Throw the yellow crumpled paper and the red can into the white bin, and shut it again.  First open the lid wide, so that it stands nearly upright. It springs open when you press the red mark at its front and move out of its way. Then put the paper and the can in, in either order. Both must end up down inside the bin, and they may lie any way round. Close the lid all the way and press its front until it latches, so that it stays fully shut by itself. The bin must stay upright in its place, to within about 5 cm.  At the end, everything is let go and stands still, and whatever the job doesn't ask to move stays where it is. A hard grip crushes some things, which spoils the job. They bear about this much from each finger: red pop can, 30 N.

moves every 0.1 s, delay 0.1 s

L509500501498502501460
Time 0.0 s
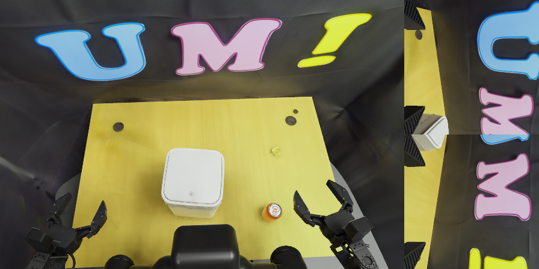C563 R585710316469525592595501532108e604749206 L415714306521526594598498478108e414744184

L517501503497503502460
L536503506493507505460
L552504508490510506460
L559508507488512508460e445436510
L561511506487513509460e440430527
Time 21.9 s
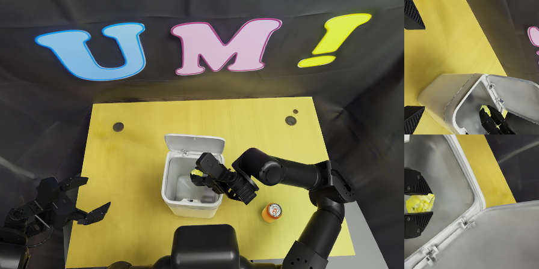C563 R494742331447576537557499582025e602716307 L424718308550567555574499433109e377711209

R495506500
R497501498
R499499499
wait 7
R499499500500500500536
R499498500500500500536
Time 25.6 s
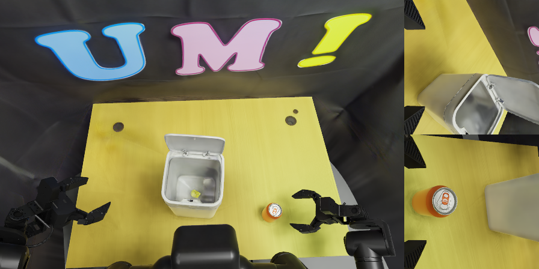C563 R587780306430570515521500598105e621730209 L424718308550567555574499433109e377711209

hold
hold
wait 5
R494506501501500500494
R487513502501500500494
R476521502500500500488
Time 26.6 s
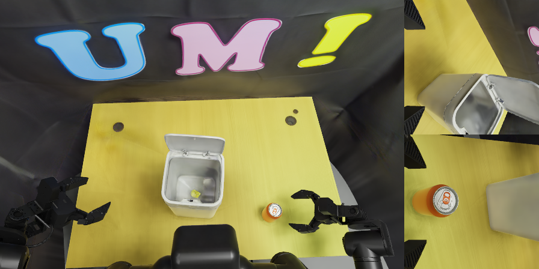C563 R585783307431571515521500598101e621730209 L424718308550567555574499433109e377711209

R470526503500500500488
R469526502499499501488
R472524502499499501491
R480516501500499500495
R487509500
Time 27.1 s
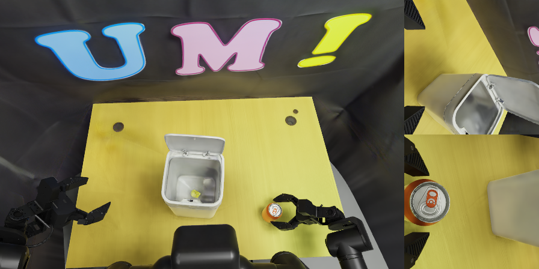C563 R572796308431571515521500598085e620733211 L424718308550567555574499433109e377711209

R494504501500500500488
R497501500500500501494
R499499500500500500488
R500499500500500500488e503496501
R500499500500500500488
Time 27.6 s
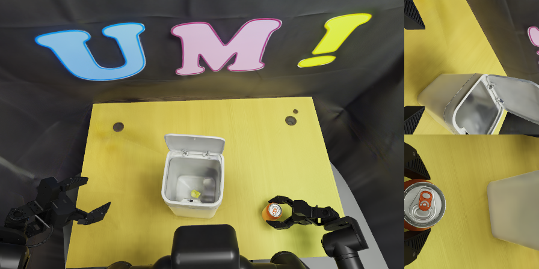C563 R571797308431571515521499598072e621733211 L424718308550567555574499433109e377711209

R499499499500500501488
R499499500500500501488
R499499500500500501488
R499499500500500500494
R500500500500500500494
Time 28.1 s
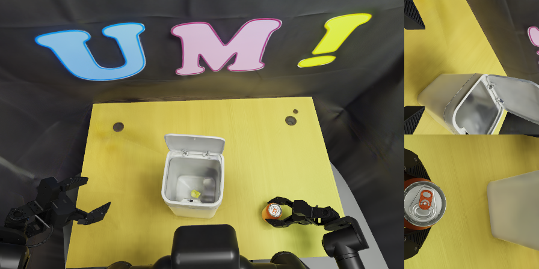C563 R571797308431571515521500598065e621732211 L424718308550567555574499433109e377711209

R500500500500500500494
R500500500500500500504
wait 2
R500491501
R499482501500501500500
R495463501500503499500
R491448501500504499500
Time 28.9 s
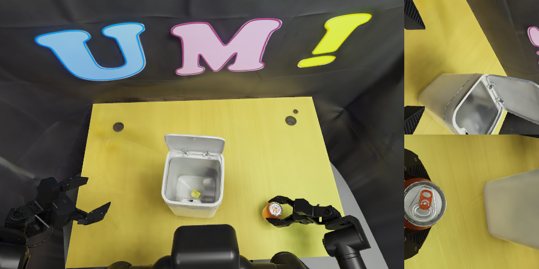C563 R570789308432571516524501597065e622731211 L424718308550567555574499433109e377711209

R483440504501504499500
R477440506501504498500
R472440508501504498500e514498523
R471440509502503498500e520499539
R471441509503503497500
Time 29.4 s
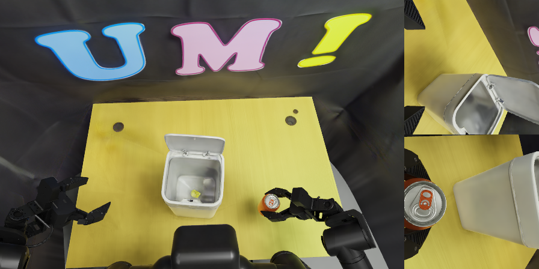C563 R558760310433572520532504595065e626728219 L424718308550567555574499433109e377711209

R472439511503504497500
R472437512504503497500
R473433512504504496500e527422567
R466431510502505496500e522395555
R457428510501506497500e510386554
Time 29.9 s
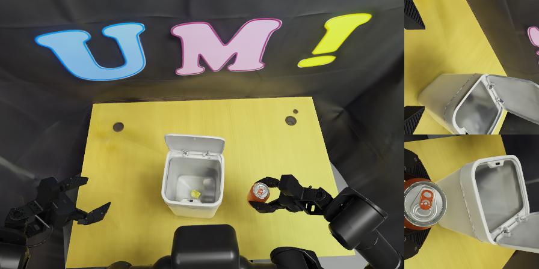C563 R545736313436573526538501592065e633713249 L424718308550567555574499433109e377711209

R442434511500506497500e495387559
R431443513499506498500e480396561
R427465514498506498500e468410557
R436487515499504497500
R444508514499504497500
